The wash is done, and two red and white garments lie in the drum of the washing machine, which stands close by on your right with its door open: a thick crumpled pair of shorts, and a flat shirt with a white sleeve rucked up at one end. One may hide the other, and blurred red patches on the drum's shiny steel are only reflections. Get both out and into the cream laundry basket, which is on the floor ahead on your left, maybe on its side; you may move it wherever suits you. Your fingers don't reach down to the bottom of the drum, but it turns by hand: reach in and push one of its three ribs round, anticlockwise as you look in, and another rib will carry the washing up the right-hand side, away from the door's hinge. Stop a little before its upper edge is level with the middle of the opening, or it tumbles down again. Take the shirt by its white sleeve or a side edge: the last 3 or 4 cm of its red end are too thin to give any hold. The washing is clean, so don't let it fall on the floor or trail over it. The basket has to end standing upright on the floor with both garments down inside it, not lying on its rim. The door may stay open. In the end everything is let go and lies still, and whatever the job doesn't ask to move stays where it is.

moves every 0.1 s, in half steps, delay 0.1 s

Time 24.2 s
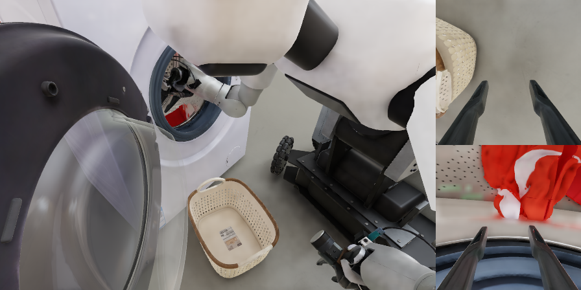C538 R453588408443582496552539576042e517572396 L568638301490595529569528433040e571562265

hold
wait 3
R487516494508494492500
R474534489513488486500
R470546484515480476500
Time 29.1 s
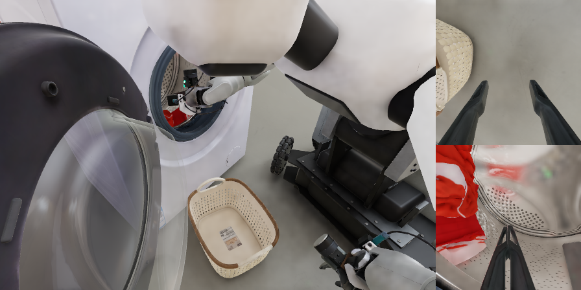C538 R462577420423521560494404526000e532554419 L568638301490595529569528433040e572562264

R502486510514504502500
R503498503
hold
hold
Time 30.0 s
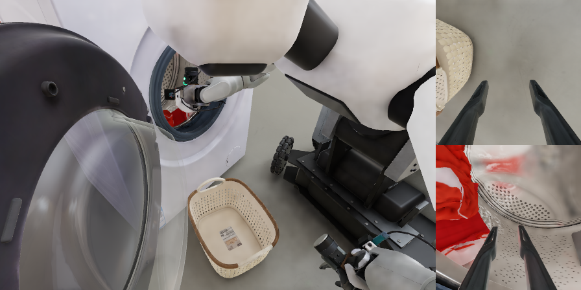C538 R461578421428529563506412548028e531558416 L568638301490595529569528433040e572562264

R487518490442520514514
R483518488442520512507e490540463
R481520487441522509500e485540459
R480520487440522507500
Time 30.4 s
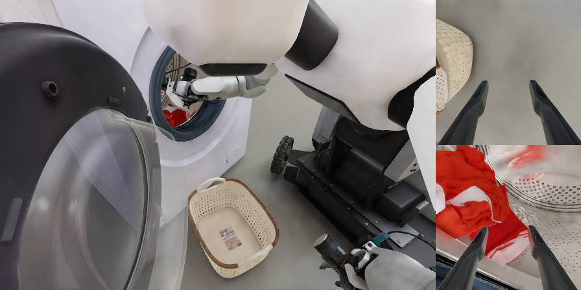C538 R459581419433548557520437575041e530563411 L568638301490595529569528433040e572562264

R480518487441522505500
R481518483442524503500
R480518480441522500500
R481516479442522498500
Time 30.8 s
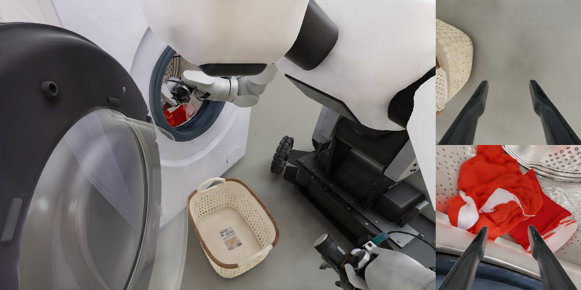C538 R454586415441571538536481591041e523568404 L568638301490595529569528433040e572562264

R481514479443522497500
R483512479450518495500
R488508482457516494500
R492506483465512495500
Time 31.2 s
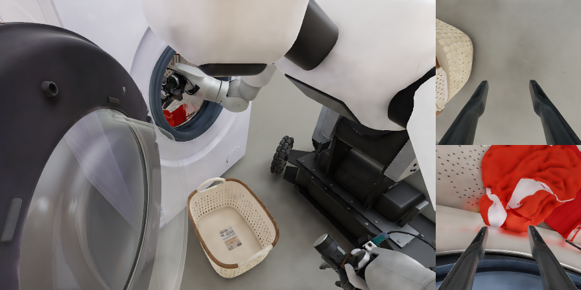C538 R451589411448584517548513587041e517569400 L568638301490595529569528433040e572562264

R491504485473510497500
R495504491486506498500
hold
hold
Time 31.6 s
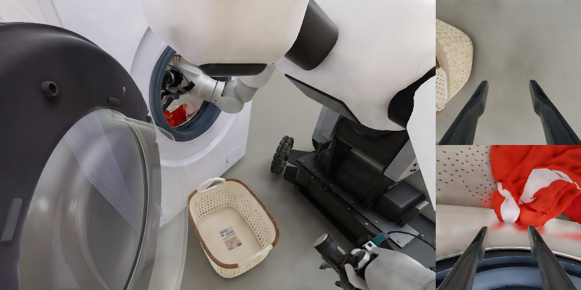C538 R450589409450586509552522582041e514569399 L568638301490595529569528433040e572562264

hold
R494504524498504499500
R486506551498508499500
R488502556496510498500
R494500550492510494500
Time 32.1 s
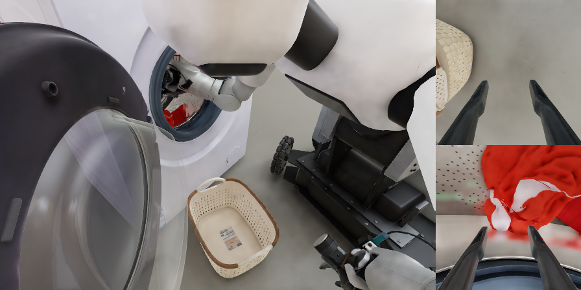C538 R448591417451587509557523579041e512567401 L568638301490595529569528433040e572562264

R498498540491508492500
R499494532490506493500
R499496517495504498500
R500498504e501492512
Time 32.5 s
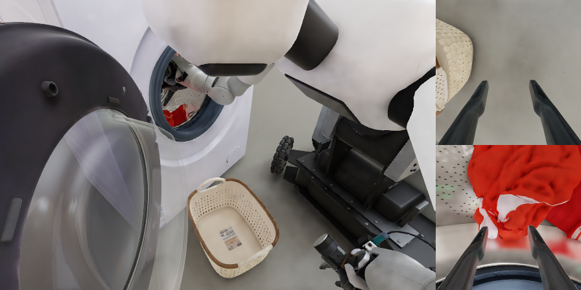C538 R448590423456589506561526575041e509564404 L568638301490595529569528433040e572562264

Re504494511
hold
hold
hold
